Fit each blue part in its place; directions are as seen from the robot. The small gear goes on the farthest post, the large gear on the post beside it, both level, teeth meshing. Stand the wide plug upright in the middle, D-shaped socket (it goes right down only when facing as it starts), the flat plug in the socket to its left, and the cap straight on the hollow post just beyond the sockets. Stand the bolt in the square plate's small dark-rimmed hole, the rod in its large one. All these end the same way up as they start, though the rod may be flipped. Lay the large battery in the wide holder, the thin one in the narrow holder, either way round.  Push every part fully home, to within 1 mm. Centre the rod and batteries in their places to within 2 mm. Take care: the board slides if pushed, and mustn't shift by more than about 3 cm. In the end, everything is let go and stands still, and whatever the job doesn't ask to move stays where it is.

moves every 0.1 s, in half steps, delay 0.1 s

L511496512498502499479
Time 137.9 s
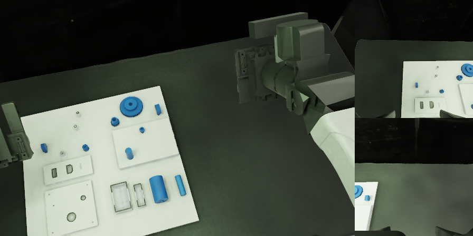C562 R537651349481567572597501524075 L417651316482568571597499525073

L520492523496502499479
L539496543494504498490
L553514554487504496509
L569528569482504497500
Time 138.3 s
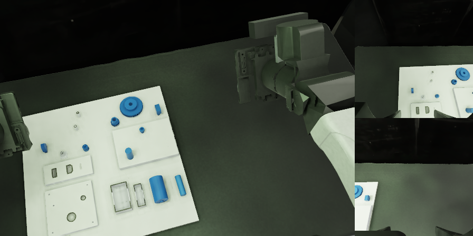C562 R537651349481567572597501524074 L422647323485567573598499521054

L577530582480504496500
L587534593480504496500
L591538601480504496500
L596550603480504496500
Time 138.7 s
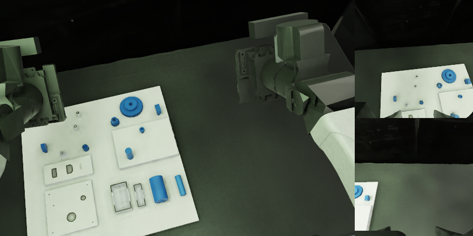C562 R537651349481567572597501524074 L437650338491573568599499514053

L596558603480504496500
L594574598480504498500
L590584596480504498500
L579602583482504499500
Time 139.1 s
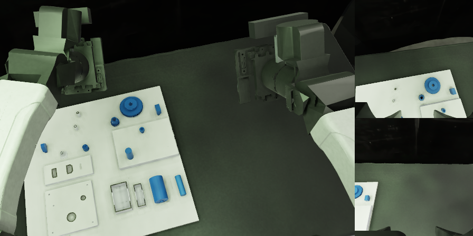C562 R537651349481567572597501524074 L454657357496578562600498508053

L573614570484504497500
L554620550485502500500
L543620538488502498500
L529612521490500499500
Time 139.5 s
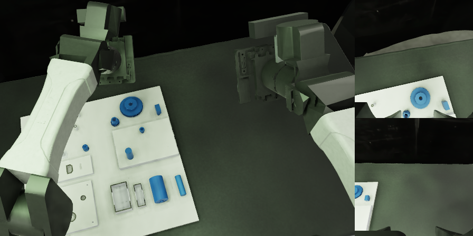C562 R537651349481567572597501524074 L463673367499581558600498505053

L520608510490500499500
L515608492485500502500
L512614483482500503500
L509606478482500503500
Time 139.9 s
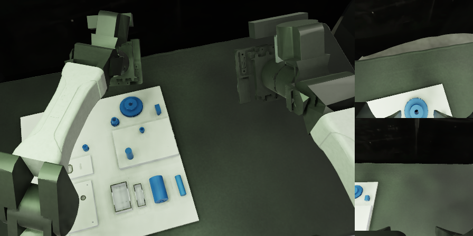C562 R537651349481567572597501524074 L465682371500580561600496505053

L507592477482500503500
L505574478482500503500
L506564481485500502500
L506560481485500502500
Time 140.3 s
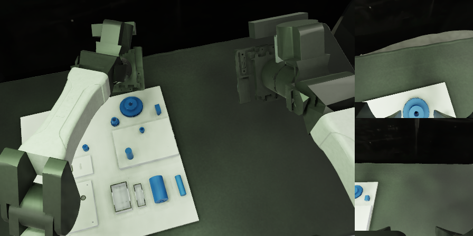C562 R537651349481567572597501524074 L465685371500580560600497505053

L506558481487500502500
L506558481487500502500
L506560481485500502500
L505552483487500502500
L502534486491500501500
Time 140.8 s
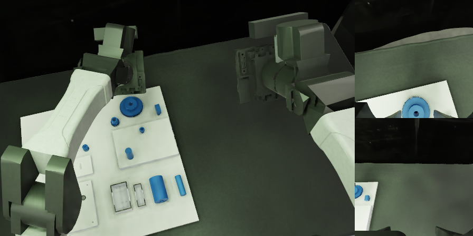C562 R537651349481567572597501524074 L466690370499583556600498505053

L500514492
hold
L500496500
L499496502
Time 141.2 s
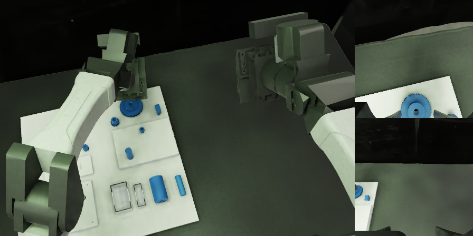C562 R537651349481567572597501524074 L466693369499584554600498505053

L500496500
L499496502
L500496500
L500496500
L500496500
L500496500
L500496500
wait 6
L499516496496500501500
L499534491493500502500
L499542489491500501500
L499546491489500501500
L499538498493500502500
L501536498493500502500
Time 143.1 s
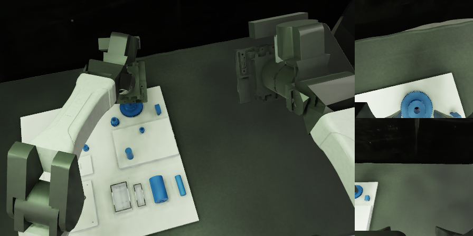C562 R537651349481567572597501524074 L466696367498585552600499505053

L500530500
L500526500
L500524500
L499520502
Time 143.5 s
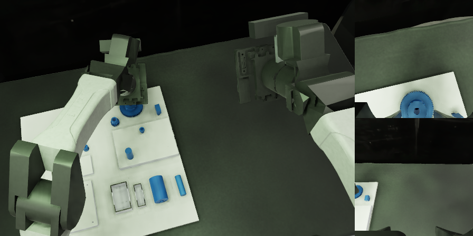C562 R537651349481567572597501524074 L466697367498586551600499505053

L499522502
L499520502
L499516502
L501504504
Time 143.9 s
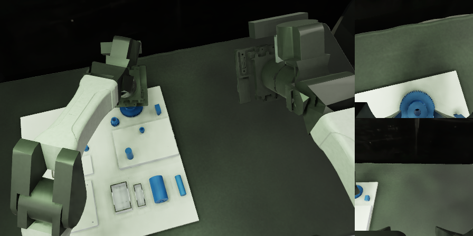C562 R537651349481567572597501524074 L465700366498587549600500505053

L501494504
L501494504
L501494504
L500494506
L500494506
L501494504
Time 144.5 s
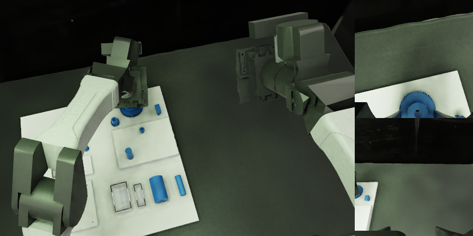C562 R537651349481567572597501524074 L466700367498587550600500505053

hold
hold
hold
hold
L500500500500500500471
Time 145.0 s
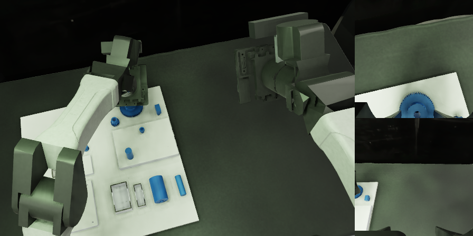C562 R537651349481567572597501524074 L466699367498586550600500505053

L501502498500500500471
L501502498500500500485
L501502498500500500493
L501502498500500500493
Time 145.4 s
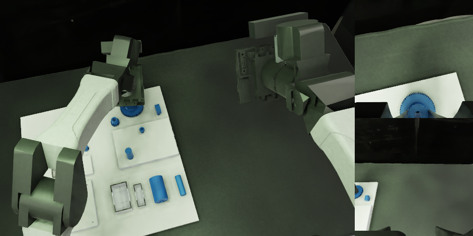C562 R537651349481567572597501524074 L466699367498586550600500505030

L501502498500500500493
L501460502507500498490
L502420507516500495490
L497390503514500496490
L491360495509498497504
L474368496509496497500
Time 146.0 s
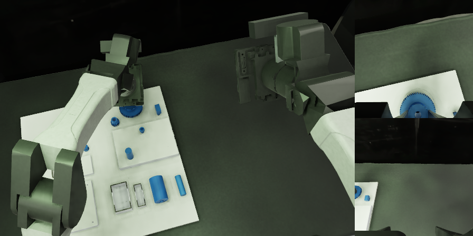C562 R537651349481567572597501524074 L465694365497588547600501505030

L458392500513492498500
L432426481507488498490
L405450469502484499490
L380466455502480499504
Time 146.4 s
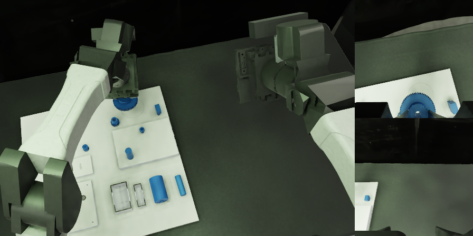C562 R537651349481567572597501524074 L459685363495587548600500509030

L372476448504478499500
L382484449506482500500
L394490451506484500490
L417504458504490499490
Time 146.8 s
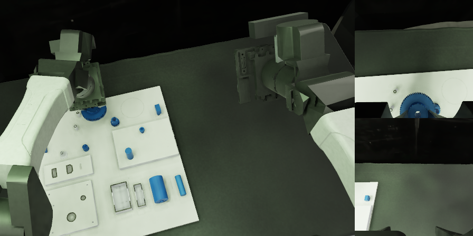C562 R537651349481567572597501524074 L440686356488587547597501523030

L433516465504494499504
L460522475
L479522481
L489508488504504499490
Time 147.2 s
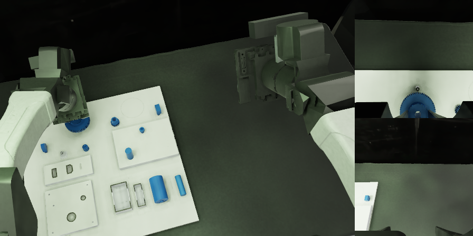C562 R537651349481567572597501524074 L433694352486587546596501527030

L492500493504504499490
L490492493504502499504
L490492491
L491492489
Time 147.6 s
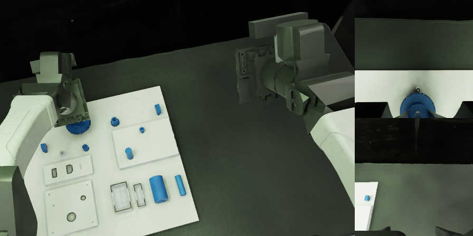C562 R537650349481567572597501524074 L433695352486587548596501527030

L491492489
L491492489501502498490
L491492489
L490492491501502498504
L492492493
